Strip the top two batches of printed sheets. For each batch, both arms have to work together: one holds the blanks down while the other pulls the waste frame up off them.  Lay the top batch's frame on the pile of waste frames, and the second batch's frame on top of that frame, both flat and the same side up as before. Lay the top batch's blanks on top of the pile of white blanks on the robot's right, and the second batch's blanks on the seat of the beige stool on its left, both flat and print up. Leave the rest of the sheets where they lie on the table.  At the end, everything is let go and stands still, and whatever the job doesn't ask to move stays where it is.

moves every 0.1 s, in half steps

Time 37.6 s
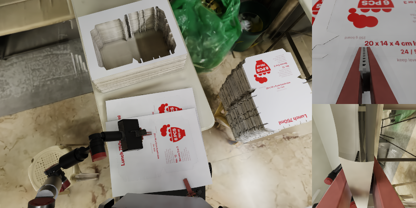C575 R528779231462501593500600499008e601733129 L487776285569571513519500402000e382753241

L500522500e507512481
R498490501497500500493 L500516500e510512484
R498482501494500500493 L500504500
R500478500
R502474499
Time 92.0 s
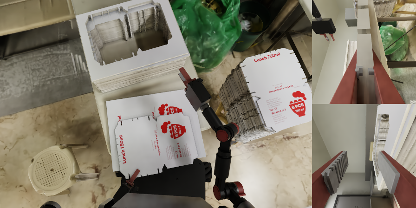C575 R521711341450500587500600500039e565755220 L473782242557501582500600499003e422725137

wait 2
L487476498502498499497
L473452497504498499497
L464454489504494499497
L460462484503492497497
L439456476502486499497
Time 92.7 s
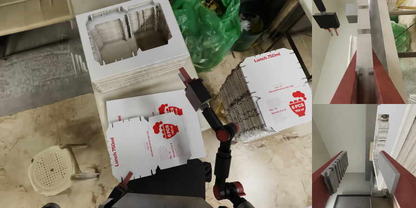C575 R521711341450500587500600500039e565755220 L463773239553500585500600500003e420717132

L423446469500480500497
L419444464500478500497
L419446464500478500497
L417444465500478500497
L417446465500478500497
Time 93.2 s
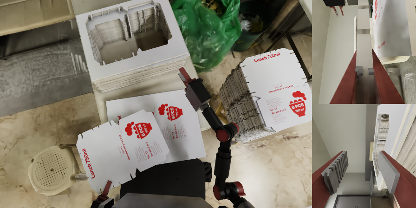C575 R521711341450500587500600500039e565755220 L441759229534501594500600499003e423697127

L419446464501478502497
L419444464501478502497
L417444465502478499497
L417444465500478500497
L417444465501478502497
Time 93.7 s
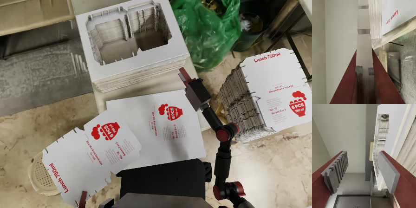C575 R521711341450500587500600500039e565755220 L419744220514500599499600500004e426679126

L417444465501478502497
L417446465500478500497
L417444465500478500497
L455468481501488502497
L490490495
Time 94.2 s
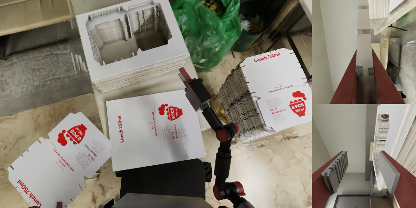C575 R521711341450500587500600500039e565755220 L401733213498500600499600500004e427668128

hold
L500496500
L500496500
L500496500
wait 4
L494504500500498500497e500504500
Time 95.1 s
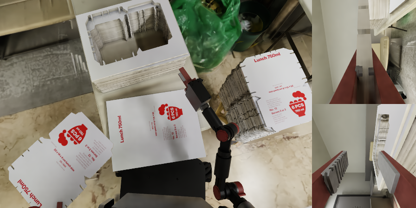C575 R521711341450500587500600500039e565755220 L401733213498499600499600501004e427669128

L477518498501490502497e499522496
L458538497504480502497e496546493
L439558494505472503497e495570491
L425578493505466503497e493588492
L418598494504462502497e493604498
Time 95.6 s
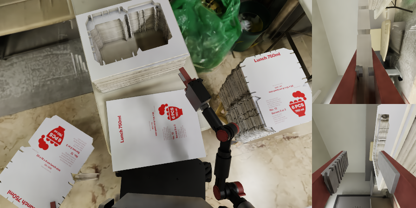C575 R521711341450500587500600500039e565755220 L386748211473496596496600503004e426685127

L414616495502458499497e494616508
L416632498499456496497e493624519
L422644504498456494497e492628531
L432652513493456492497e492628543
L445654521491460489497e496622554
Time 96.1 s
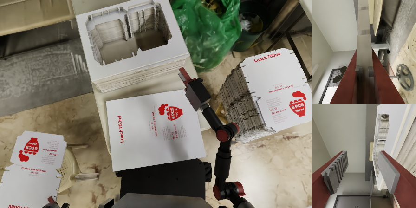C575 R521711341450500587500600500039e565755220 L365787211437502577499600497004e425718134

L458650531491464487497e497614564
L472642538490468485497e496602569
L483628541490474485497e496586569
L490608543491480487497e498572565
L497586542492484488497e499554557
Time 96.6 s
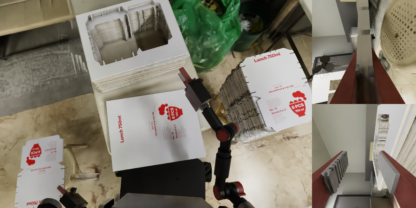C575 R521711341450500587500600500039e565755220 L360822220420518557514598488004e424742150

L502562533494490490497e498538544
L501534520498494494497e500520524
L499510508e499508511
hold
hold
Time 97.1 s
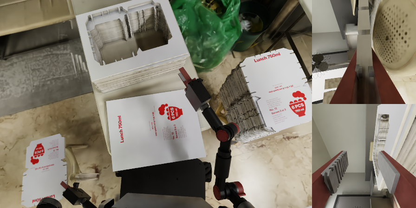C575 R521711341450500587500600500039e565755220 L360828224419522554518597487004e424747156

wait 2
L501512502
L501524502
L500522503
L498522501
L498526501
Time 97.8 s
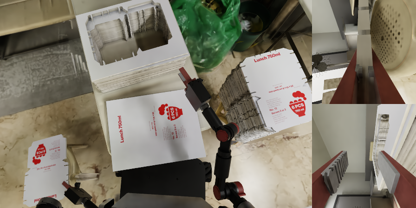C575 R521711341450500587500600500039e565755220 L360834223419523554518597487004e422750161

L500524503
L500522503
L500524500
L501520502
L500514503
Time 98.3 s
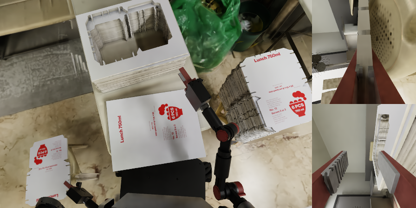C575 R521711341450500587500600500039e565755220 L360840223418522554518598487003e420754167

L498514501
L503512500500500500514
L504512499500500500511
L502522499495500491517
L500528500488500484511
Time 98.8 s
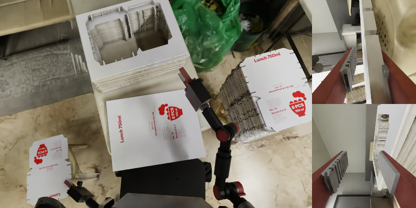C575 R521711341450500587500600500039e565755220 L360843225419526553521597485023e419756169

L500520497491500487505
L500522497491500484514
L498530501487500479514
L499522498490500485506
L502522496491500487508
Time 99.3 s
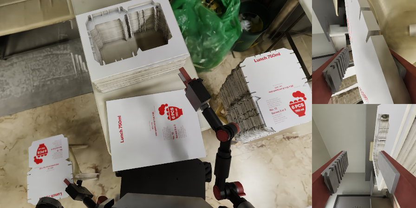C575 R521711341450500587500600500039e565755220 L359849225424541550534591476042e420752163

L500530497490500482507
L499528498490500482500
L512516492494500490500
L522506486
L525502483
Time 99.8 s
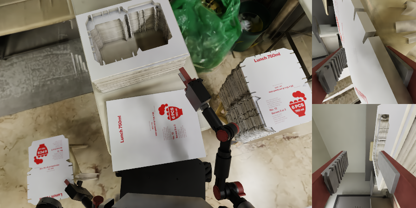C575 R521711341450500587500600500039e565755220 L360852223428550547541587471048e421750160

L525502483
L525504483
L527504482
L521502487
L519500489
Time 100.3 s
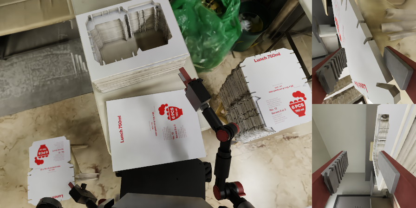C575 R521711341450500587500600500039e565755220 L366852219428550547541586471048e424748158

L522500486
L525500483
L523500483
L528476481
L534452478
